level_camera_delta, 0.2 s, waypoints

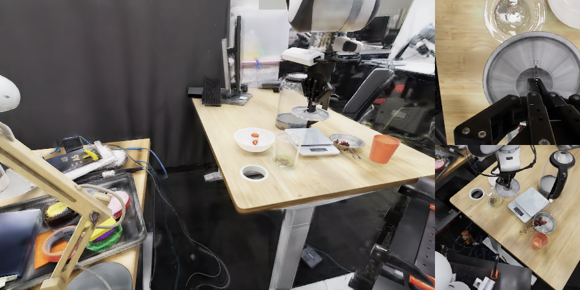R 301 224 652, -1 100 3, -26 -3 96, 4. Camera 411, 0 48 88, 100 1 0

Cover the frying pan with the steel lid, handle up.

R525496523501494500496
